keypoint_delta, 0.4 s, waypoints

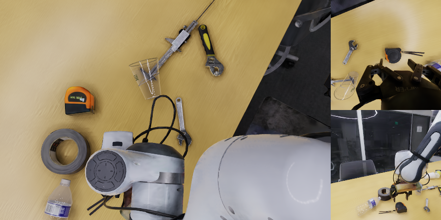R -102 921 18, 0 100 0, -71 0 -70, 84. Camera 1000, 0 98 20, 100 0 0

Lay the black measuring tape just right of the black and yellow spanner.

R499559501502500504497500496
